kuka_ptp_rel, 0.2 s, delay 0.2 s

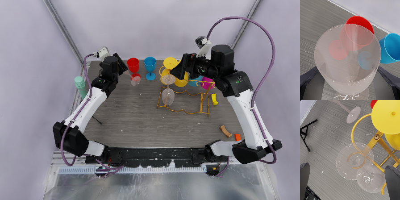R joints 23 75 100 -48 -20 18, 294 -108 429, 67 65 -35, 52 -75 -41, 87. L joints -21 81 75 -15 -26 -35, 431 198 310, 93 10 -34, 25 -88 41, 52. Camera -162 11 973, 49 2 -87, -1 -100 -3

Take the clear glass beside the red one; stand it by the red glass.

R: PTP_REL {A1 2.87, A2 1.51, A3 1.24, A4 -1.61, A5 2.59, A6 -3.97}
R: GRIP(87.0)
L: PTP_REL {A1 0.86, A2 3.11, A3 -1.42, A4 4.74, A5 -0.57, A6 5.28}
L: GRIP(38.5)
